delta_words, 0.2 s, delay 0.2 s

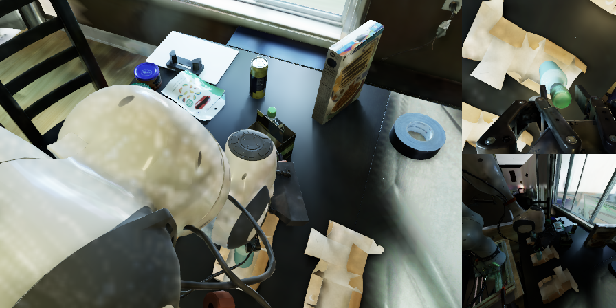R 38 791 337, 2 100 0, 14 -1 -99, 43. Camera 955, 0 81 58, 100 0 0

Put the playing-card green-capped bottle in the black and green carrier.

R left 1 down 7 away 2 ccw 1 tipleft 1 close 40
